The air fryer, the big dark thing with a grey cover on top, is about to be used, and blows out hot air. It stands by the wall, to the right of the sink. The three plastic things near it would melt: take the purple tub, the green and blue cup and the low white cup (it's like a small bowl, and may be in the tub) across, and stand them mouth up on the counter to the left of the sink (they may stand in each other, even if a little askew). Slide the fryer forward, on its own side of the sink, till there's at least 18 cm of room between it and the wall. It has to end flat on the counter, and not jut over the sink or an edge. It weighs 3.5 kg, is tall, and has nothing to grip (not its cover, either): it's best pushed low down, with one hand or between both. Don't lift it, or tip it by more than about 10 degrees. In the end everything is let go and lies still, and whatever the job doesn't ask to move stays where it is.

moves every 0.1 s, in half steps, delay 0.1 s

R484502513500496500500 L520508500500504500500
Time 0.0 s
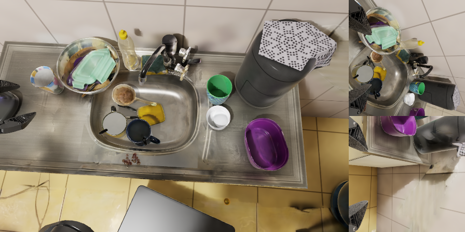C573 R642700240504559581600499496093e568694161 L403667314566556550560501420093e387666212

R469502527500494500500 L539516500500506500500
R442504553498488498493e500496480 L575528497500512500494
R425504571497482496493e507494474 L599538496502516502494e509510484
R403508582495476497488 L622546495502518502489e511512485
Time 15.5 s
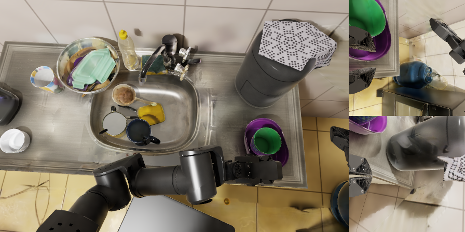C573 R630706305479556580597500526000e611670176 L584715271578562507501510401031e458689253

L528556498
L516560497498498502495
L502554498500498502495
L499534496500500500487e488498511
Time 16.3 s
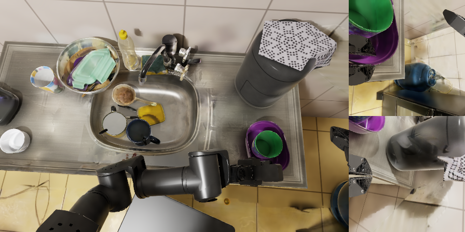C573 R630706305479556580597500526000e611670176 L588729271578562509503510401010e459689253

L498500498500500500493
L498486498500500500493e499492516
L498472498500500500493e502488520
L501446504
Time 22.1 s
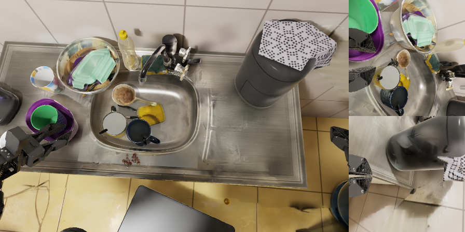C573 R630706305479556580597500526000e611670176 L410713305546563563574511434026e388650182

R497502507500506508500 L620460528515522515500
R495506513499510516500 L633490530515524515500
R492508522497518527500 L642510524513524514494e485530556
R493510526497524533500 L646510523515526515494e484532569
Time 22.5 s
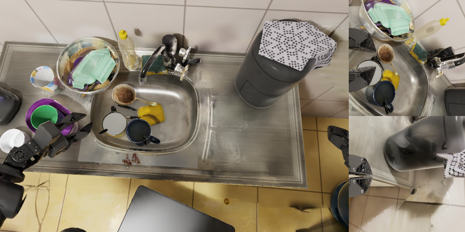C573 R628708307479555581598512518000e609673179 L435707312547562563561529426025e385651191

R490508529497526535500 L650510524515526513493
R492508528497526535500 L650512522515526515500
R490506531499526535500 L649512520515526515495
R490508531498526537500 L650512516515526515500
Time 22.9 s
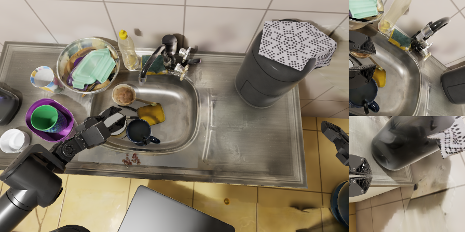C573 R626711313480552583593537499000e602678188 L464709319550560563544545422018e382656212

R490508531498526537500 L649512520515526515495
R492506530498528537500 L650512522515526515500
R490508529498526537500 L641516530518526517500
R490508531498526537500 L642518534520526518500
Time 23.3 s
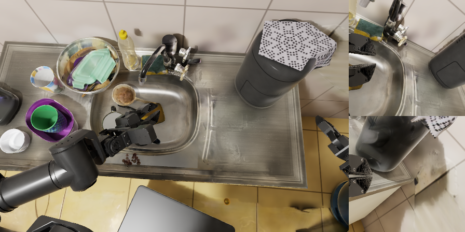C573 R623714318482550585580558482000e594681196 L489711323553558562528557423013e387660239

R492508530498526537500 L643520540520526518500
R488506531500526539500 L647522539519528514500
R490508529498528539500 L636524547521526514495
R488508529498526539500 L631528552522524516495
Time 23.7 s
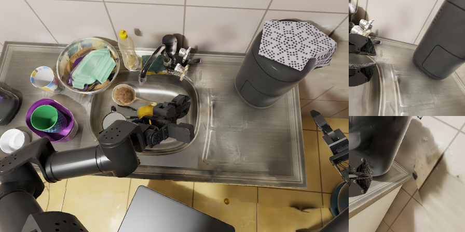C573 R621717324486548586557575467000e584682206 L517715333557555561506571430012e406669259

R488506529500526537500e471498527 L627530561522524516500
R490508529498526537500e477500515 L623530568524526515500
R486518523496524538500 L603530571524522515500
R485516528498524537500 L590528567521520514500
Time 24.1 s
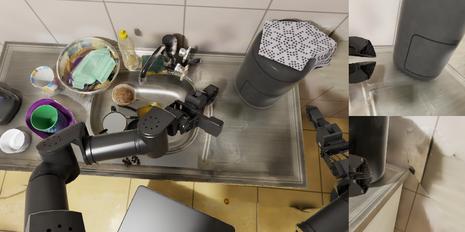C573 R619719329490547588527586457000e577683211 L542720346562551559486582444006e427673271

R488514519496518527500 L565520548516514509495
R482518512496510519500 L542514536511508506495e551500510
R491508508498506509500 L522510516505506503500
R494508501 L507504505
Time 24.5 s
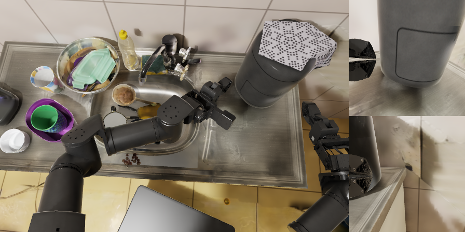C573 R618721333493546588505589454000e575683211 L555724355565548559476586455000e440672275

hold
hold
hold
R494500522 L508502521
R489502543 L517504541
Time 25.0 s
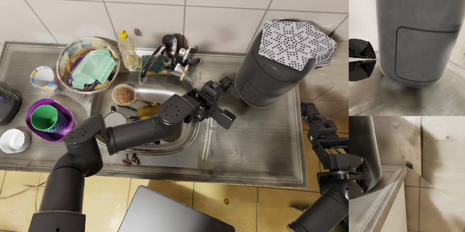C573 R617722335493547588504588453000e576682213 L556725356565549558476586455000e444671276

R480504572 L524504568
R477506586e536448548 L532504583
R474504583e541440549 L531506581
R476510570 L531508571
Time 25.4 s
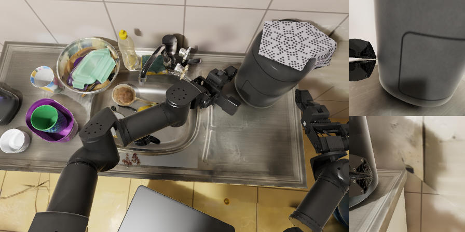C573 R613723350494546588503589454000e580674220 L562726371566548558476586455000e457667278

R480510551 L528510545
R485504538 L526510525
R490502519500498500500 L520508506
R487498507 L513502495
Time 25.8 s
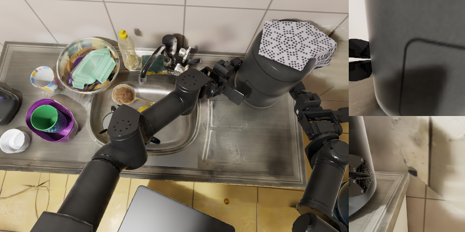C573 R610725358493547588504588453000e584664228 L567727377565548558476586455000e472662279

R488498502500498502500 L518494488500504498500
R482498504501496504500 L525492483499506496500
R473494506503494504500 L537488474499508494500
R465492507503492504500 L548484467498510492500
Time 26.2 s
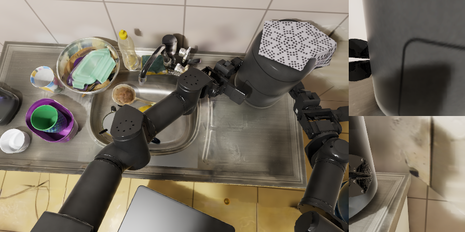C573 R610725358492546588504589454000e585663229 L567727377565549559476586455000e474661278

R460490506503492504500 L555480460500512492500
R454488505503492505500 L562476452500514492500
R453486502505492505500 L560476445500514492500
R452484496505490503500 L559474439500514492500
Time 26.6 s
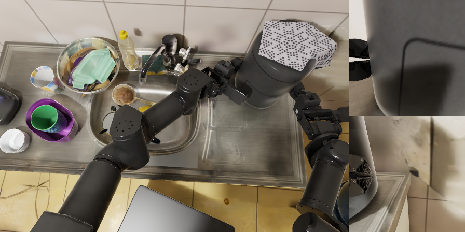C573 R609725357492546588503589454000e584666226 L567727377565548559476586455000e471662278

R451482492505490503500e490540469 L556474433498514490500
R451482490505492505500e493540465 L555474431498514490500
R449486490506490499500 L554474434500514490500
R449484490506490499500 L553474432500514490500
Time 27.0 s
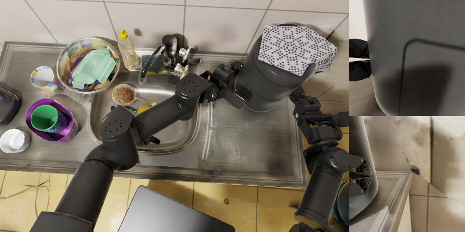C573 R609725354492546588502589454000e583673221 L566727373565548558476586455000e465665279

R449482490504490501500 L551476432500514492500
R449482490505490503500 L551476432500514492500e480504500
R447482491505490503500e498522472 L549476433498512492500e482504502
R447484489505490503500e504520469 L549478433499514494500
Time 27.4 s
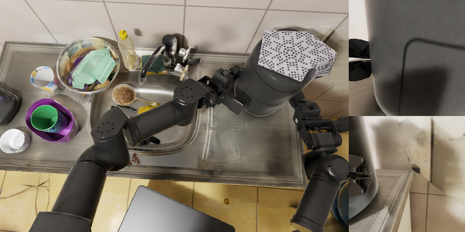C573 R608725349492546588502589454000e581678215 L565727368565548558477586455000e459667278

R447484489506488499500 L549476431500514492500
R447482491506488501500 L547476433500512492500
R447484489504490501500 L547478431498512492500
R447482489504490501500 L547478431498514492500
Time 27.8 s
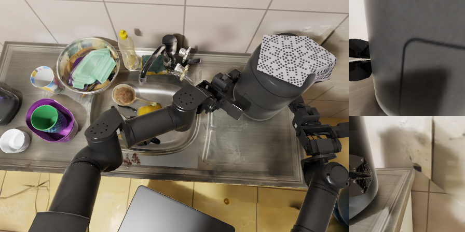C573 R607724344493546588503589454000e582682208 L564727363565548559476586455000e454669278

R449484488505490503500e506514470 L547478431500514492500
R447482489505490503500e511510467 L545478431500514492500
R446484487504488499500 L545480429498514492500
R447484489506488501500 L545480431498512492500
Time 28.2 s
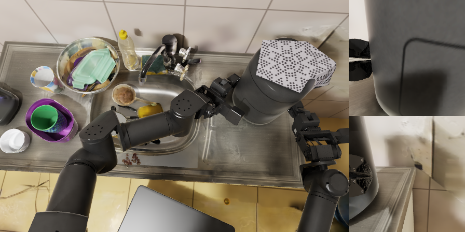C573 R606724339493546589503589454000e583685202 L563727358566548558476586456000e450671277

R447484489506488501500 L543480432498512492500
R446484487504490501500 L543480430498514492500
R446484485505490503500e506508470 L543480430498514492500
R446484487505490503500e512506469 L545480429498512492500
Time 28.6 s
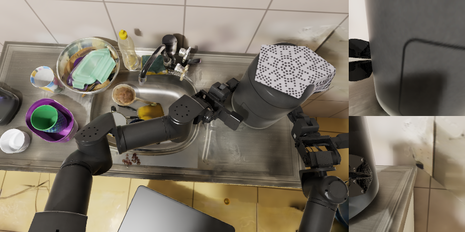C573 R605724335493545589502589455000e583687197 L561727354566548558476586456000e447672276

R446484487504488499500 L543480430498512492500
R446484487504488501500 L543482430498512492500
R444484487505490503500 L541482430498514492500
R446484485505490503500 L540482428498514492500
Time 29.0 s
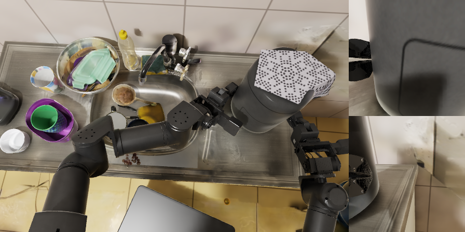C573 R604724331493545589503589455000e584688192 L560726350565548559477587456000e444673275

R446484485504490501500e503504473 L540482428498512492500
R448484484504490501500e506502472 L542482428498512492500
R446486485504488501500 L540482428498514492500
R444486485505488503500 L538482429499514494500
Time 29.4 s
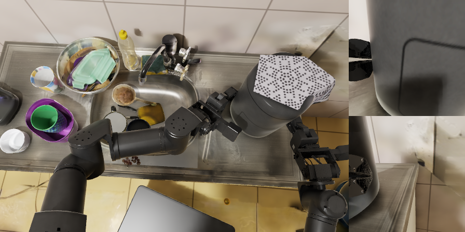C573 R602724326493545589503589455000e585689185 L559726345566547559477587456000e442674273

R446486485505490503500 L538484429499512494500
R448486484504490501500 L540484428496512493500e496516482
R446484485504490501500 L540484428496514493500
R445486483502490502500 L538484427496514493500
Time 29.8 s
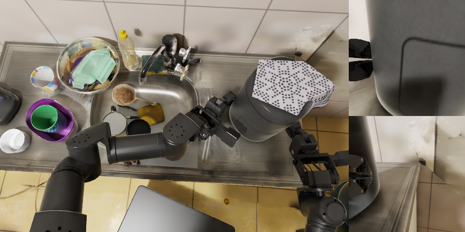C573 R601724321493545589503589455000e584690181 L558726341565548559476587456000e439676271

R446484485503488504500 L538484429498512492500
R446484487505488503500e501500477 L538484429498512492500
R449488492504490501500 L538488435496512493500
R450492496502490502500 L535490444497512495500
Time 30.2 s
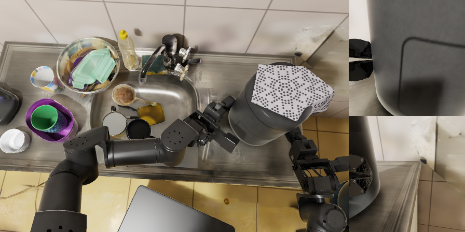C573 R600724318493545589503589455000e584690177 L557726337565547559477587456000e438677270

R463498498500492502500 L522498461497508496500
R474504495498494500500 L509504476496504499500
R491506494498496500500 L494508489496502501500
R508508490498498498500 L478510503498500502500
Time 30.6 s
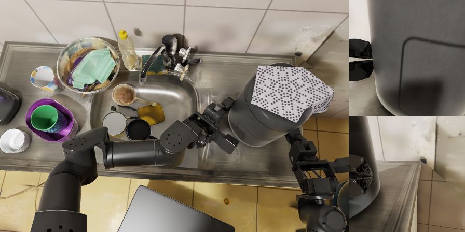C573 R600724317493546589503589455000e584690176 L556726336565547559477587456000e437677270

R507508492 L482510504
R505506497 L490504502
hold
hold
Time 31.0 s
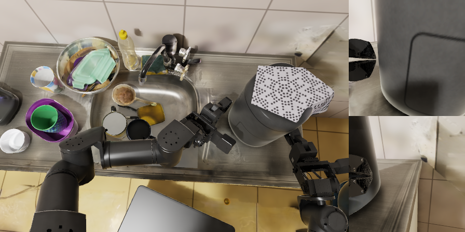C573 R600725316492547588504589454000e585690175 L554727336565548559476586456000e434676270

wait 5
R516492487500502500532 L483492497500500500535
R529484473500502500532 L464484493500500500535
R536468458500500500540 L445470491500500500540
R534456450500498500540 L436458485498500500540
R534448450502500498540 L435448483500500500540
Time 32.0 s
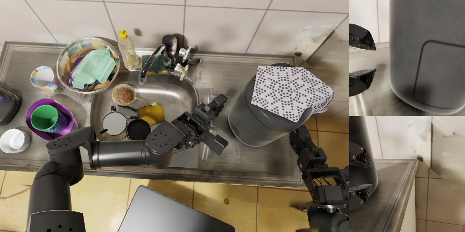C573 R608721308492547588503588453046e588688169 L544722334565549558476586455048e425673269

R531444451502500498538 L439442482502500500537
R520454461502500500533 L452454484500500500530
R519464472502500500521 L465466489500500500518
R503482485500498500510 L482484493500500500509e481496490
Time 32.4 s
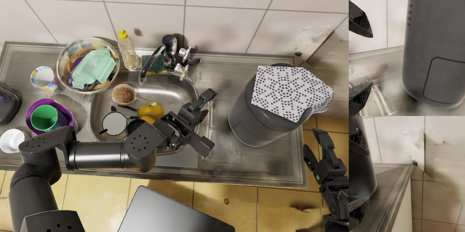C573 R613713300492547588503588453086e591686163 L535713331565548559476586455087e414669268

R499490496 L494496499e494504491
R494496501
R494496501
R494496501
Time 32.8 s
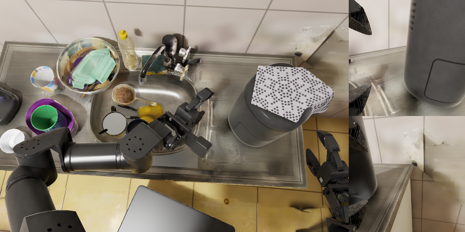C573 R614711299492547588503588453092e592685161 L533712331565549559476586455093e412668267

R494496501
R496496501
hold
hold
hold
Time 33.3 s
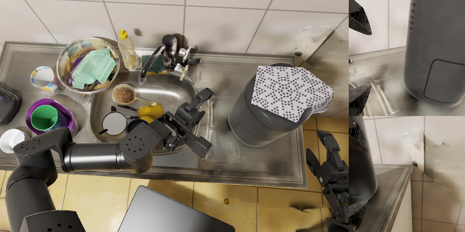C573 R613711299492547588504588453092e592685161 L533712331565548559476586455093e412668267

hold
hold
hold
hold
